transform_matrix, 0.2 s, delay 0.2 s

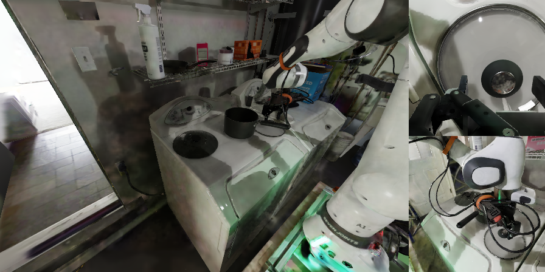R 465 -315 61, -2 -2 -100, 35 93 -3, 79. Camera 78 476 493, 65 -49 -58, -59 -81 1
matrix: -0.935 0.355 -0.017 0.465 0.355 0.935 -0.020 -0.315 0.008 -0.025 -1.000 0.061; gripper: 0.079

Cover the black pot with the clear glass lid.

matrix: -0.932 0.362 -0.002 0.468 0.362 0.932 -0.002 -0.311 0.001 -0.002 -1.000 0.048; gripper: 0.080
